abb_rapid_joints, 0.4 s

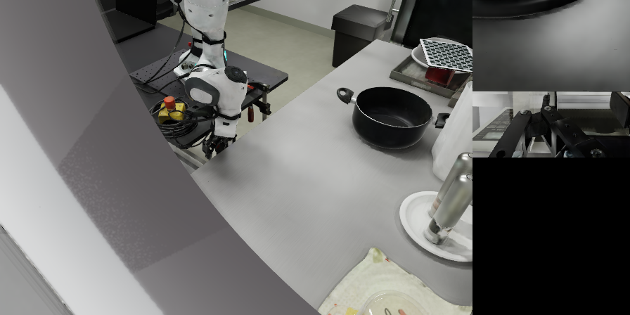R joints -38 37 -10 -148 -72 173 29, 212 -206 -50, -25 -5 -97, 4 100 -7, 59. Camera 891 -884 783, -49 57 -67, 76 65 0
MoveAbsJ [-38.0,36.5,-9.5,-148.1,-72.0,173.3,29.5], vmax, fine, tool0;
g_MoveTo 58.6;

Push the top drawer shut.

MoveAbsJ [-40.7,36.8,-8.6,-146.9,-69.9,172.0,25.5], vmax, fine, tool0;
g_MoveTo 30.1;
